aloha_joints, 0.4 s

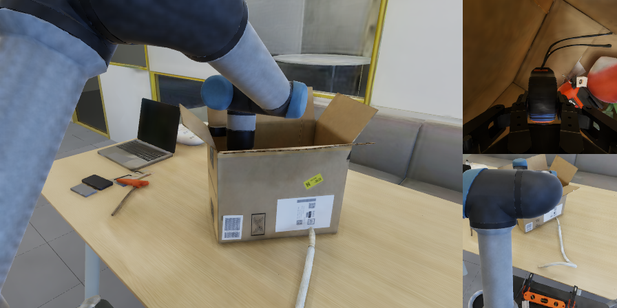R joints -163 -52 80 -106 -94 -66, 588 308 128, -18 -12 -98, 98 -13 -16, 32. Camera 42 -190 538, 66 64 -39, 69 -72 0
[-2.839, -0.915, 1.401, -1.851, -1.634, -1.144, 0.38]

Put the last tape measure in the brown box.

[-2.840, -0.853, 1.442, -1.954, -1.631, -1.145, 0.00]
